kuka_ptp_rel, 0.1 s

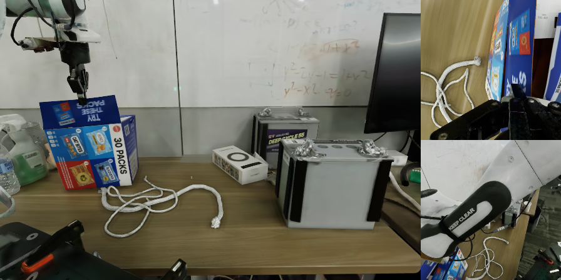R joints 36 14 5 -115 2 135 89, 462 416 315, 3 11 -99, 76 64 10, 0. Camera 11 -261 424, 84 43 -33, 45 -89 -2

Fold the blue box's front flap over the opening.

PTP_REL {A1 0.42, A2 2.24, A3 -0.32, A4 2.58, A5 -0.40, A6 -0.94, A7 0.36}
GRIP(0.2)
